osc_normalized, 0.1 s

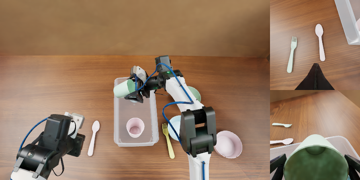R 477 -3 134, 3 90 -43, 98 -11 -16, 95. L 243 186 188, 46 -11 -88, -25 -97 0, 0. Camera 37 -8 933, 48 -2 -88, -1 -100 2

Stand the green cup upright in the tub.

[-0.006, 0.005, 0.012, 0.000, 0.000, 0.000, -0.93, 0.000, 0.000, 0.000, 0.000, 0.000, 0.000, 1.00]
